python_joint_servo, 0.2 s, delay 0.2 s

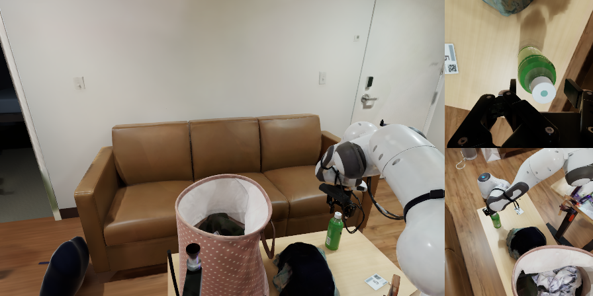R joints -25 70 -20 -71 28 136 38, 468 551 195, -1 0 -100, 1 100 0, 68. Camera -488 -64 953, 43 82 -37, 89 -46 0
arm.servo_j([-0.441, 1.221, -0.357, -1.237, 0.492, 2.367, 0.662])
arm.gripper.move(0.068)

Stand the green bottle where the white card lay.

arm.servo_j([-0.441, 1.221, -0.357, -1.237, 0.491, 2.367, 0.663])
arm.gripper.move(0.023)
